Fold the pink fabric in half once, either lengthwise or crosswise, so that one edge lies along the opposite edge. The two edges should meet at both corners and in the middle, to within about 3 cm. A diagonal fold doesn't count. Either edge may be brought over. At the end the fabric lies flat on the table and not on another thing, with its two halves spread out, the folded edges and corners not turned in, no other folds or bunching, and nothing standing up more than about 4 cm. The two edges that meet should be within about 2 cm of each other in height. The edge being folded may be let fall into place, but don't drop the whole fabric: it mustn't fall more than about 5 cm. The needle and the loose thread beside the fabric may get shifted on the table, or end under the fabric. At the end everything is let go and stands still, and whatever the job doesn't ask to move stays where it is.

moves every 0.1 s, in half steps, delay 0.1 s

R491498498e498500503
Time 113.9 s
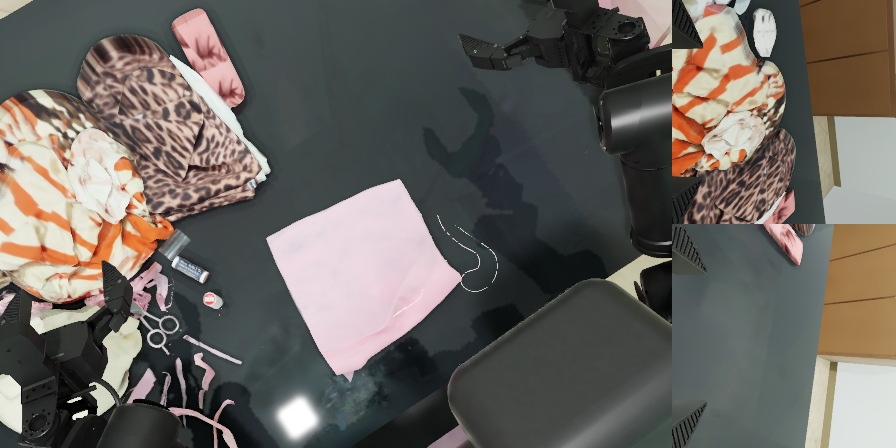C578 R552720381439559553566499575108e616712277 L410720285473556578594499533108e487717194

R465496493500494503500e493500510
R427490484498484506500e484498521
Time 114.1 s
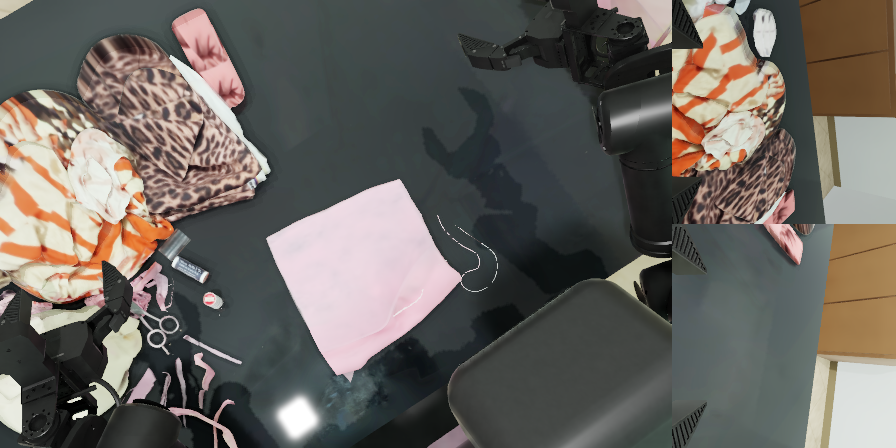C578 R551720380439559553565500576108e615712277 L410720285473556578594499533108e487717194

R392482473497478508500e476498535
R362474460497470510500e468494546
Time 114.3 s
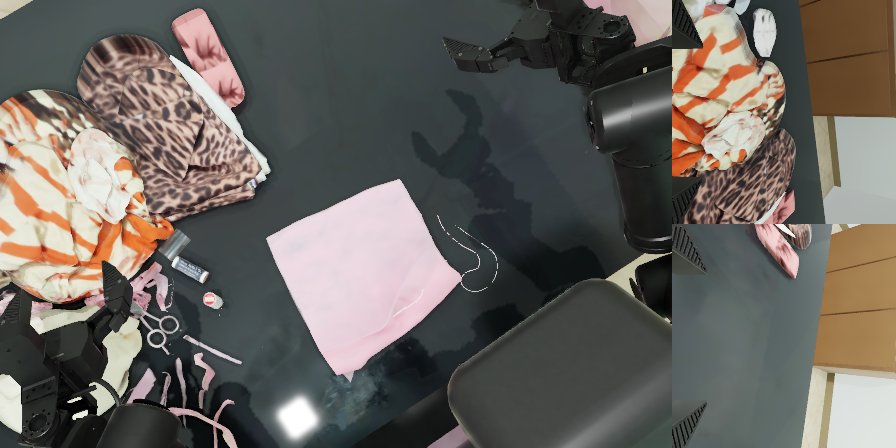C578 R542719378435558549561502579108e613712279 L410720285473556578594499533108e487717194

R341470444497464510500e463492552
R330468425497460508500e457486560
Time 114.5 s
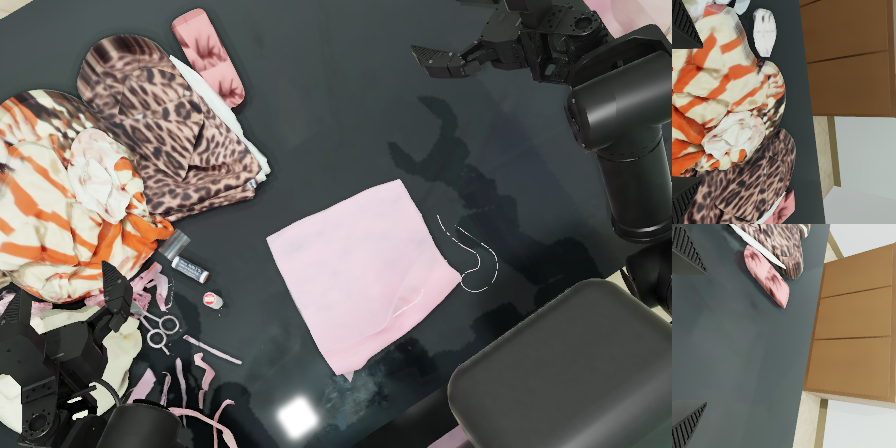C578 R528716374427556540551505586108e610711284 L410720285473556578594499533108e487717194

R323464405498456503500e452480566
R328468386498452499500e448474571
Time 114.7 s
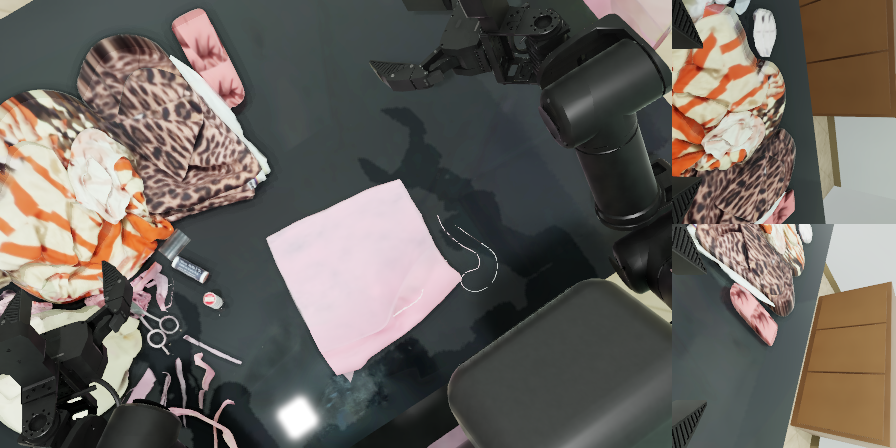C578 R511713365421554529538507592108e606710290 L410720285473556578594499533108e487717194

R343476370501450496500e448468571
R364488358503450490500e450460572
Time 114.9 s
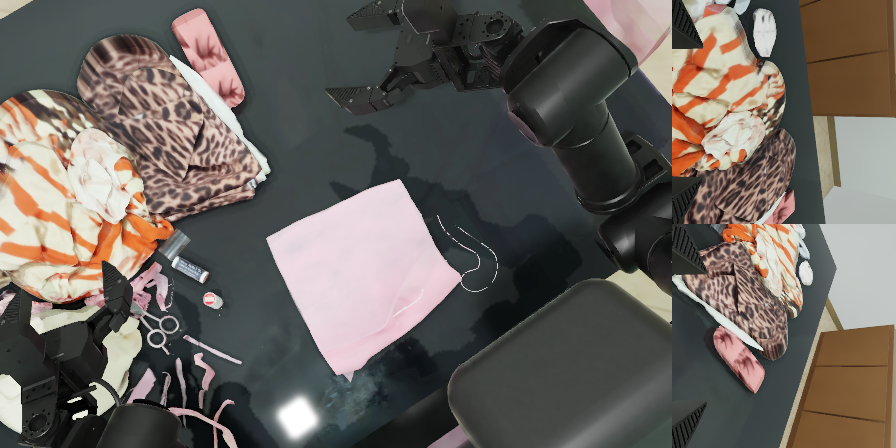C578 R494710353417554514522508597108e601707297 L410720285473556578594499533108e487717194

R391506353503450482500e450454572
R418522357508452476500e450446572
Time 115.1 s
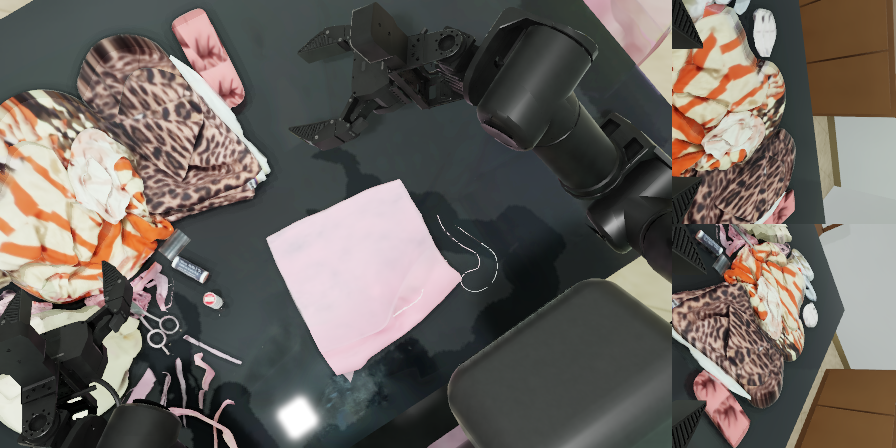C578 R481710338418558500505507600108e596703304 L410720285473556578594499533108e487717194

R449542370510456470500e452440569
R482560388512458464500e457436566
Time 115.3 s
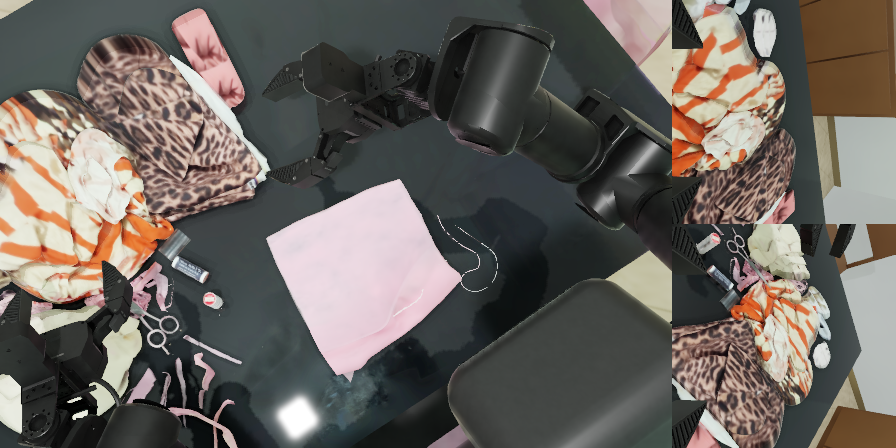C578 R473713323425565488489505599108e591698311 L410720285473556578594499533108e487717194

R512574416515464461500e462432559
R537582442519470459500e469430554
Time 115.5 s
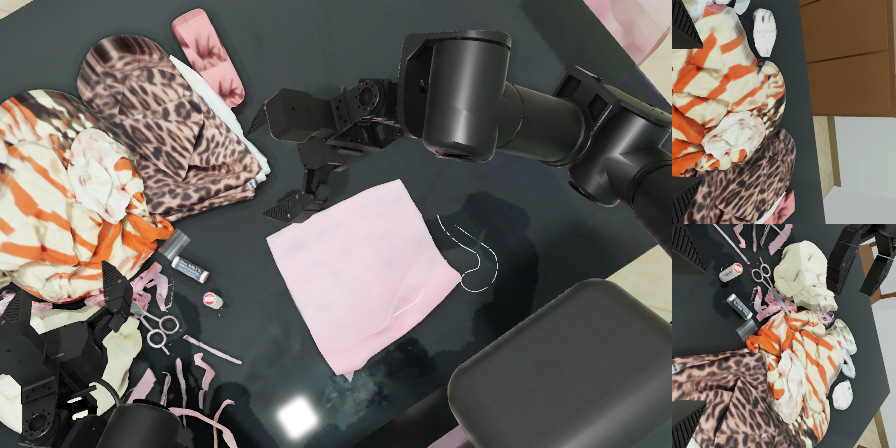C578 R472719312435574481475504597108e587692317 L410720285473556578594499533108e487717194

R558586471520476457500e474430551
R572582498521482456500e479430544
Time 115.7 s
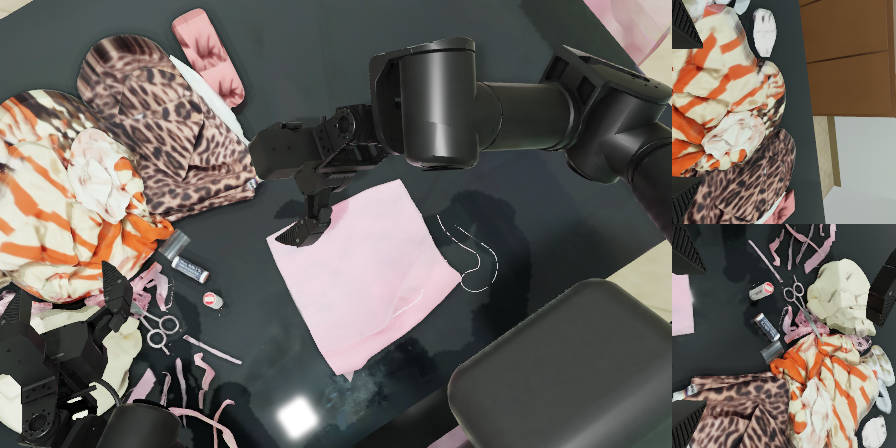C578 R476728306449583479466503594108e584685322 L410720285473556578594499533108e487717194

R584576522522488459500e482432539
R589566538520492460500e489434534
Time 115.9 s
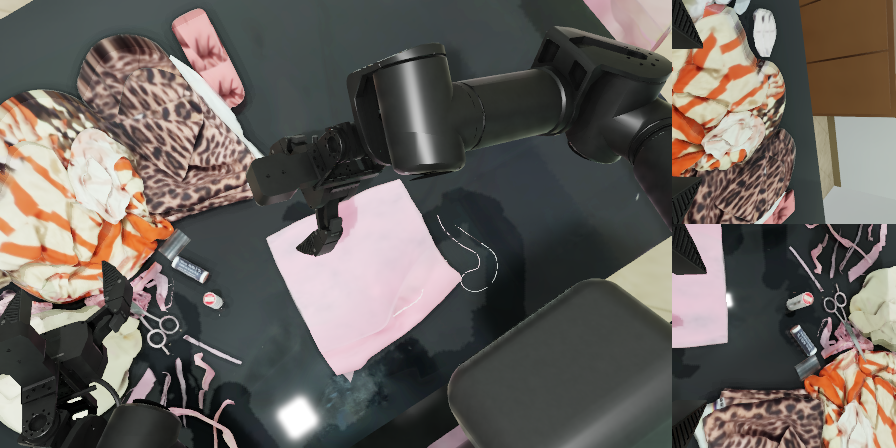C578 R484736305463591482461502592108e582678326 L410720285473556578594499533108e487717194

R593554553519496462500e492440530
R586540559518498466500e495446524
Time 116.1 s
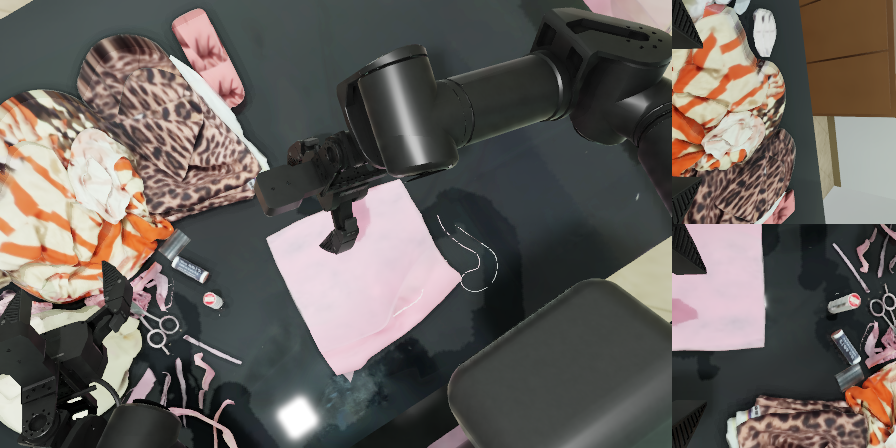C578 R493742309476596487458502591108e581672329 L410720285473556578594499533108e487717194

R576530556516500472500e498454519
R565522550514500478500e499462514
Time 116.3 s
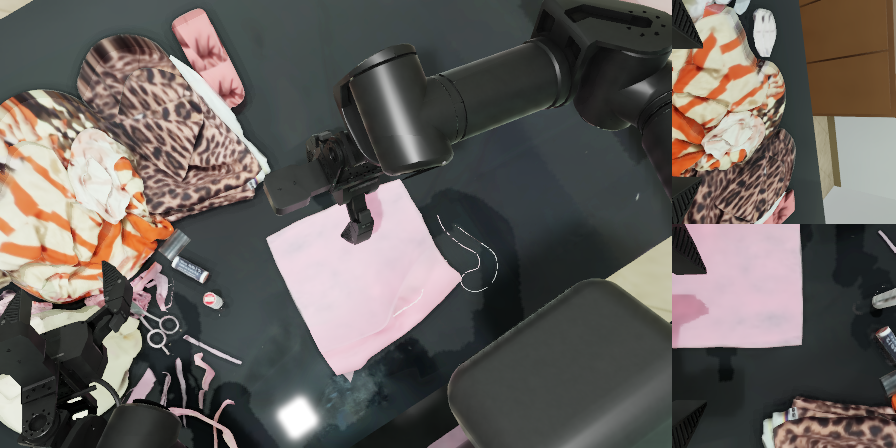C578 R501746314487599493458501591108e580667331 L410720285473556578594499533108e487717194

R550512541511502483500e501472511
R531506526506502489500e501484506
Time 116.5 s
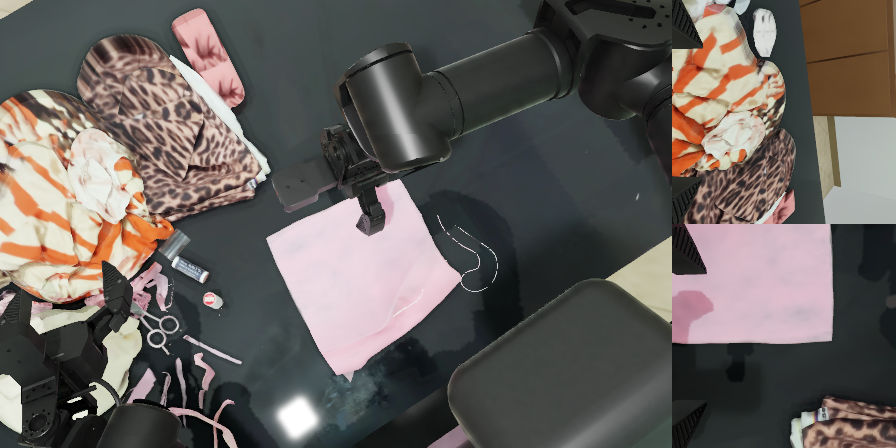C578 R507748318494600497458500591108e580664332 L410720285473556578594499533108e487717194

R513502513e500494503
R506502505
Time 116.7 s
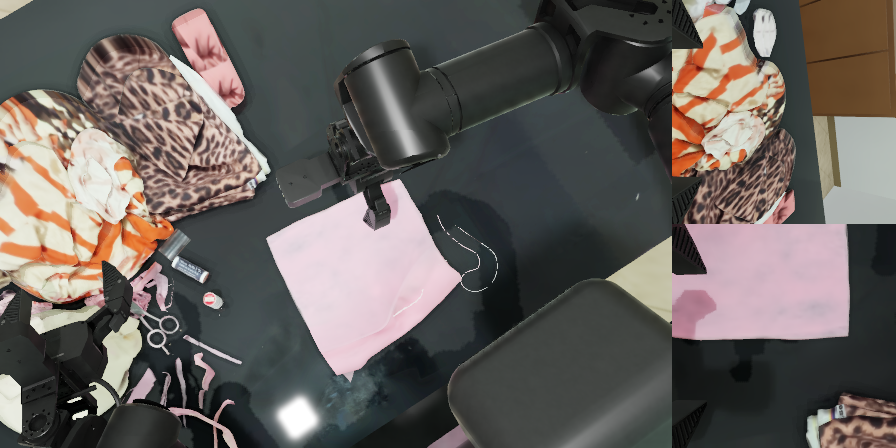C578 R509748320496600498458500591108e580663333 L410720285473556578594499533108e487717194

R503500502
hold
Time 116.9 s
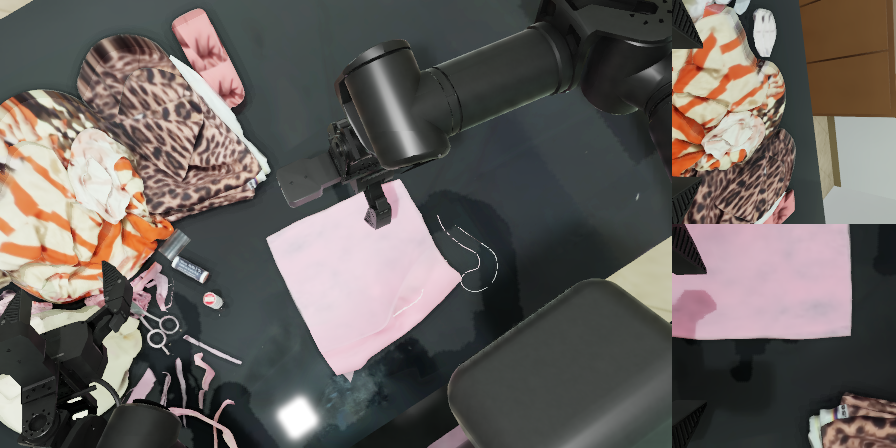C578 R509748320497600498458500591108e580663333 L410720285473556578594499533108e487717194

hold
hold
R495516496500500500460
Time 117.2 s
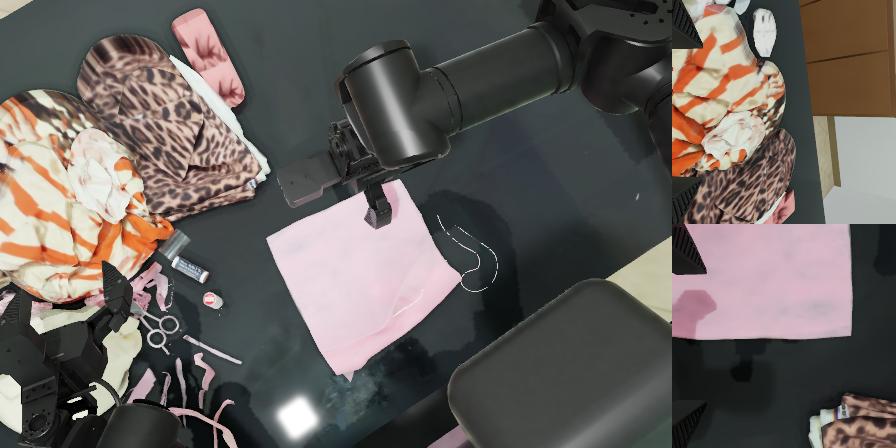C578 R509748320497600498458500591108e580663333 L410720285473556578594499533108e487717194

R489532491500500500460
R485540486500500500460
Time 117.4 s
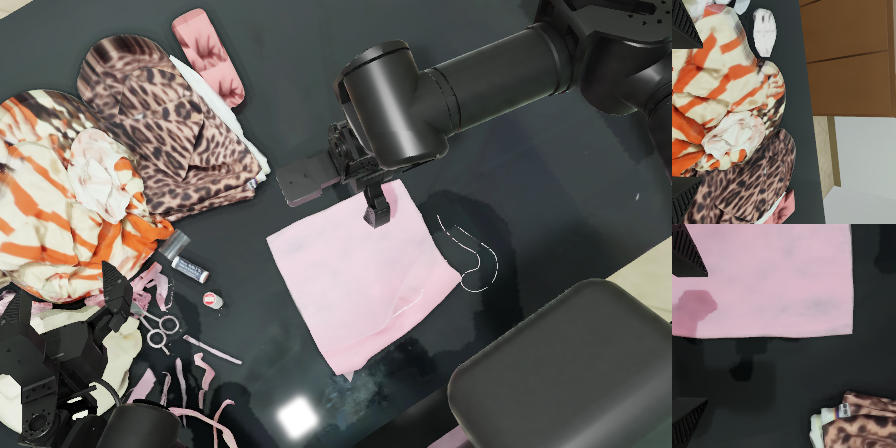C578 R509750320497600499459500591098e579663333 L410720285473556578594499533108e487717194

R489538489500500500460e482494497
R489530491499500502467e486484502
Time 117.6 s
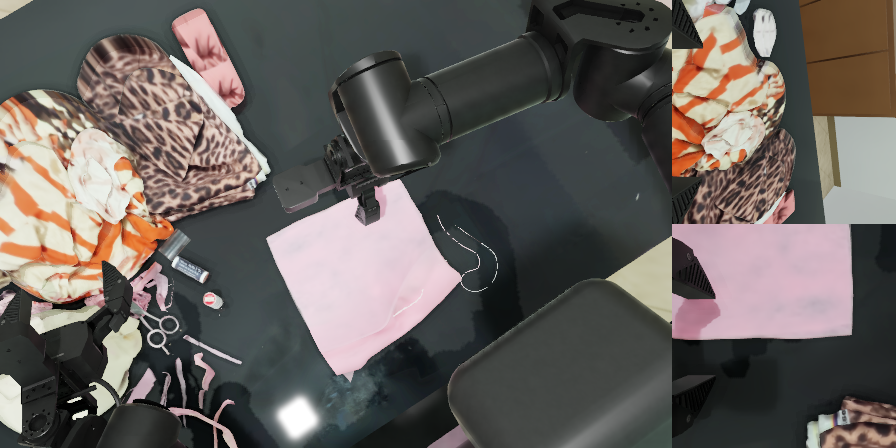C578 R508754319497600499459500591068e578664332 L410720285473556578594499533108e487717194

R493518502502500501477
R494516501500500500488
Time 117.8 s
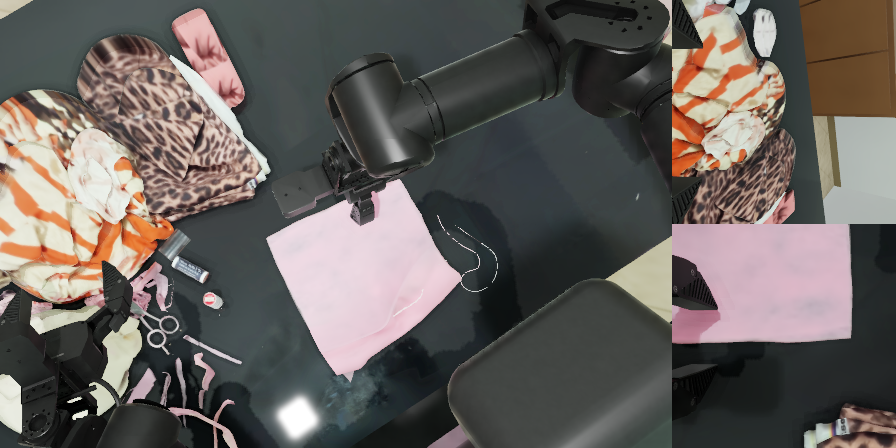C578 R507757318497600499459500591048e577663332 L410720285473556578594499533108e487717194

R494516495
R495518496e490482503
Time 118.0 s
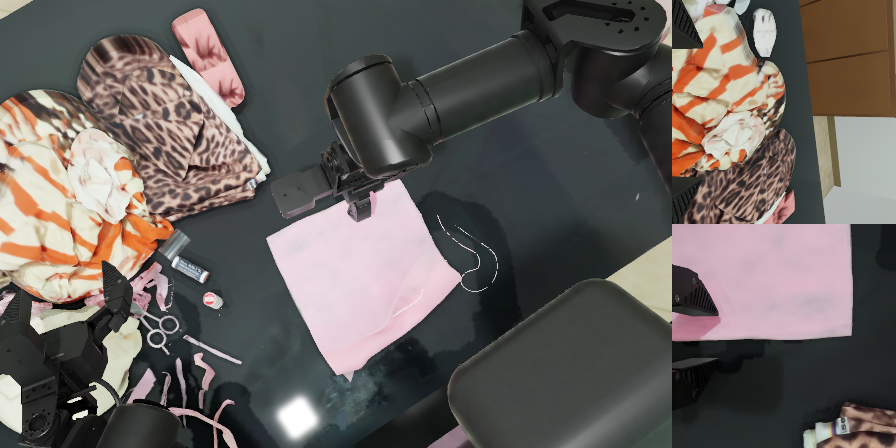C578 R507758319497600499459500591041e576663332 L410720285473556578594499533108e487717194

R496516495e490478503
R498512506
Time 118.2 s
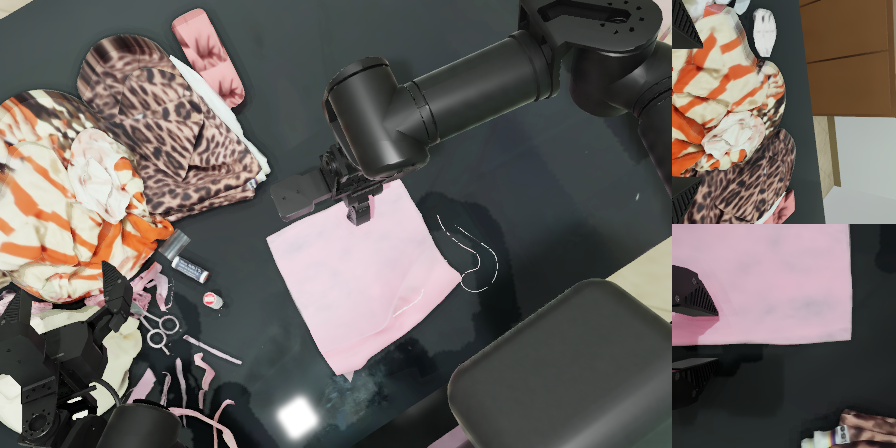C578 R507760317498600498459501591041e575662332 L410720285473556578594499533108e487717194

R496512502
R495508496502500501460
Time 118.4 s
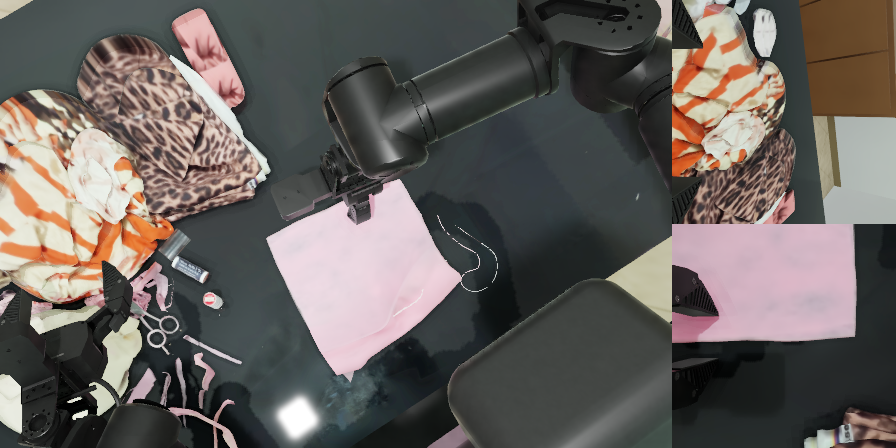C578 R507761318498600499459500591041e575661332 L410720285473556578594499533108e487717194

R495504496500500503460e496492502
R498502496499500502468e498490503
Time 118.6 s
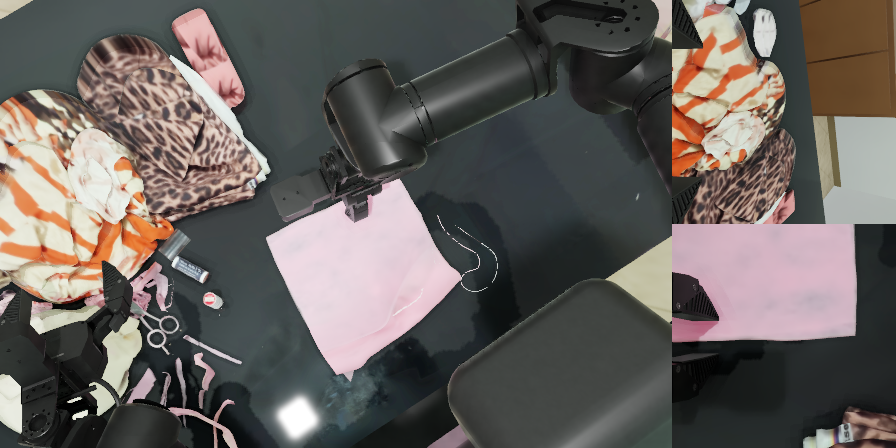C578 R506761318497600499459499591023e574661332 L410720285473556578594499533108e487717194

R500502500500500500488
R500502500500500500492
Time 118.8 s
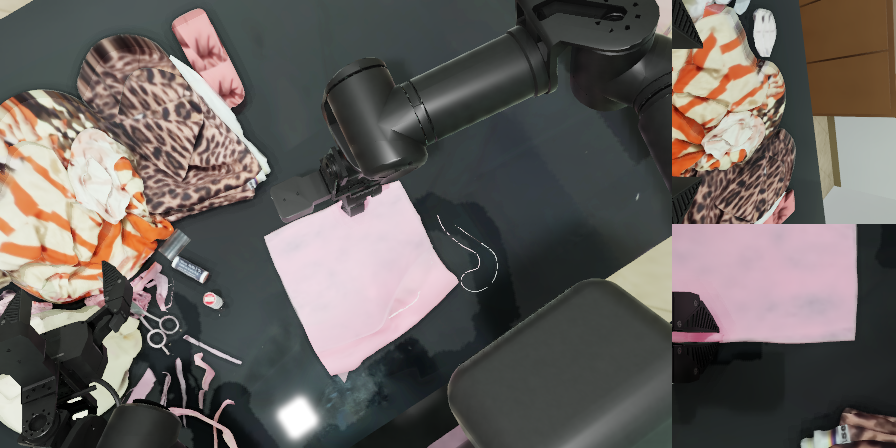C578 R506761318497600499459500591009e574660332 L410720285473556578594499533108e487717194

R500500500500500500492
R500500500500500500492
